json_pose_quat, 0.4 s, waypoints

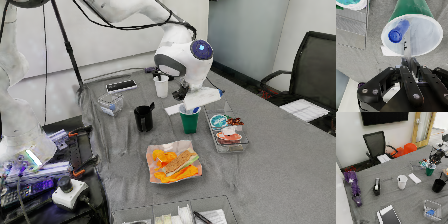R 625 -71 149, 16 55 -82, -98 16 -9, 13. Camera 242 -737 606, 33 76 -56, 90 -44 -6
{"arm": {"position": [0.625, -0.071, 0.149], "rotation": [0.255, -0.629, 0.717, 0.160], "gripper": 0.013}}

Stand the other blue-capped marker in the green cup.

{"arm": {"position": [0.637, -0.070, 0.142], "rotation": [0.258, -0.630, 0.715, 0.155], "gripper": 0.000}}
